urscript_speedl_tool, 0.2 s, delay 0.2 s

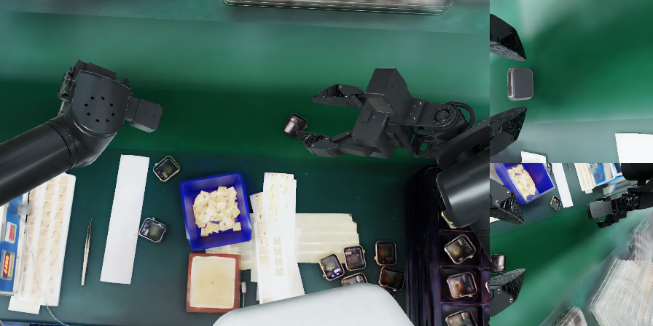R 105 909 310, -71 62 32, 43 3 90, 63. L -350 1066 370, -45 88 12, -24 0 -97, 63. Camera 1089, 0 97 25, 100 0 0

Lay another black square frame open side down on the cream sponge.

speedl(in_tool([0.000, 0.000, 0.000, 0.00, 0.00, 0.00]), a=5) # right
rq_move(78) # right
speedl(in_tool([0.000, -0.002, 0.001, -0.01, 0.00, -0.02]), a=5) # left
rq_move(160) # left
